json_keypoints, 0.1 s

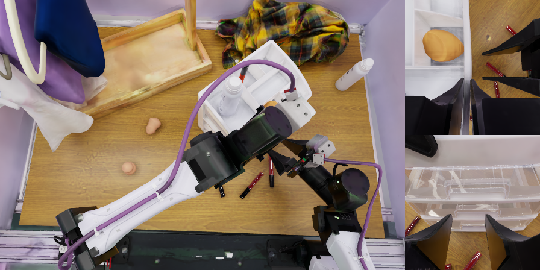R 293 -203 148, 75 65 -13, 65 -76 -4, 44. L 306 -157 232, 49 -61 -62, -78 -63 0, 9. Camera 146 -4 826, 24 0 -97, 2 -100 1
{"right": {"points": [203.6, -281.0, 163.5, 272.5, -178.7, 149.0, 314.2, -227.0, 146.7]}, "left": {"points": [246.3, -83.6, 306.4, 294.5, -165.8, 232.0, 316.8, -147.7, 232.0]}}

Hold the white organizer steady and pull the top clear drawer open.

{"right": {"points": [218.9, -273.5, 176.5, 290.8, -172.7, 166.9, 331.4, -221.9, 166.5]}, "left": {"points": [246.3, -83.6, 306.4, 297.9, -163.1, 232.1, 313.4, -150.5, 232.1]}}
